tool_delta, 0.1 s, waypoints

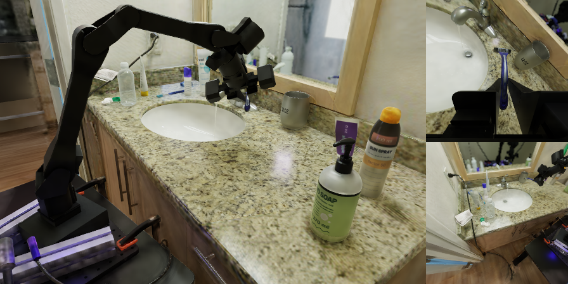R 100 254 808, 38 73 57, 92 -33 -19, 10. Camera 376, 1 44 90, 100 -1 0

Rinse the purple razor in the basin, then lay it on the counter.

R519471541500499500490
